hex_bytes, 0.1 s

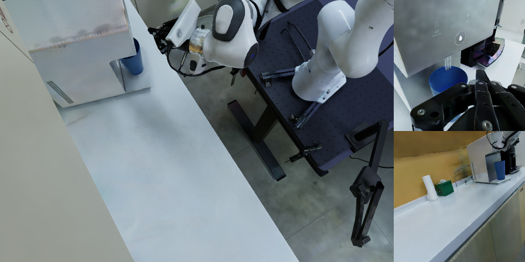R -139 827 570, -83 34 44, 47 0 88, 1. Camera 1082, 0 96 29, 100 0 0

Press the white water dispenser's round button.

8068017FF800800800FF8
